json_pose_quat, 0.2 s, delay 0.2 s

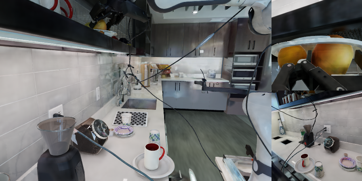R 684 -21 691, 73 -29 -62, 37 93 0, 78. Camera 396 632 575, 20 -96 -20, -98 -20 0
{"arm": {"position": [0.684, -0.021, 0.691], "rotation": [0.427, 0.168, 0.884, -0.083], "gripper": 0.078}}

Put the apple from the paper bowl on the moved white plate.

{"arm": {"position": [0.681, -0.020, 0.700], "rotation": [0.429, 0.169, 0.884, -0.083], "gripper": 0.077}}
